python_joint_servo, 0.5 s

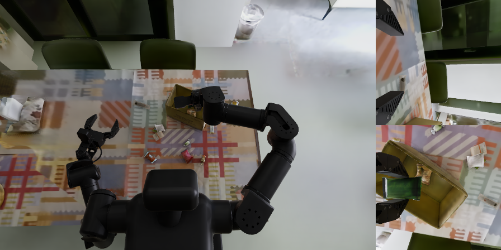R joints -99 -40 100 -112 -22 60 51, 538 -108 190, 32 8 -95, 93 17 33, 46. L joints 16 12 28 -123 11 29 -36, 483 349 151, 93 -25 -27, -26 -97 -2, 108. Camera 30 -44 1237, 34 -2 -94, -2 -100 1
right.servo_j([-1.722, -0.701, 1.746, -1.959, -0.393, 1.052, 0.889])
right.gripper.move(0.046)
left.servo_j([0.288, 0.210, 0.494, -2.150, 0.184, 0.514, -0.626])
left.gripper.move(0.108)

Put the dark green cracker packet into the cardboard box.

right.servo_j([-1.695, -0.662, 1.719, -1.945, -0.400, 1.086, 0.851])
right.gripper.move(0.041)
